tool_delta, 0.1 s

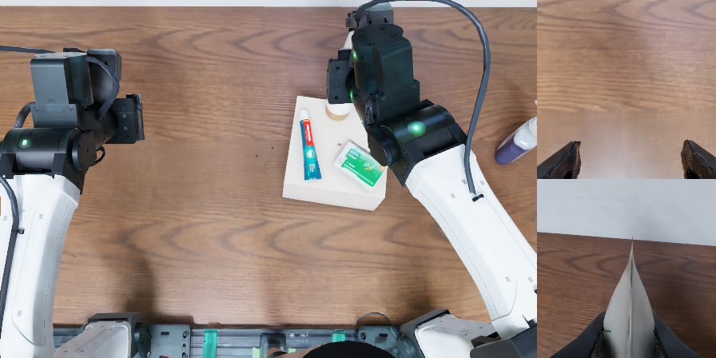R 129 591 406, -8 54 84, 100 0 9, 22. L -236 641 340, 2 77 64, 100 -1 -1, 60. Camera 895, 0 94 33, 100 0 0

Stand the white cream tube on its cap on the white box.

R475495513484501510478 L500500500500500500499
